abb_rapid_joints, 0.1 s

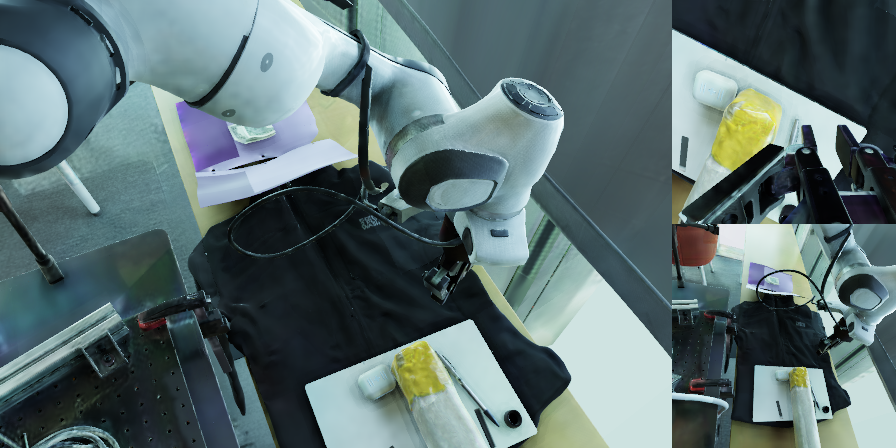R joints 20 54 -24 -82 22 124 54, 683 8 153, -14 -3 -99, 88 44 -14, 23. Camera 388 -301 862, 22 55 -81, 93 -37 0
MoveAbsJ [19.7,54.3,-24.0,-81.7,21.5,123.9,53.7], vmax, fine, tool0;
g_MoveTo 22.6;

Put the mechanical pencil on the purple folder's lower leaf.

MoveAbsJ [15.1,58.3,-24.0,-74.9,22.9,120.6,55.6], vmax, fine, tool0;
g_MoveTo 23.2;
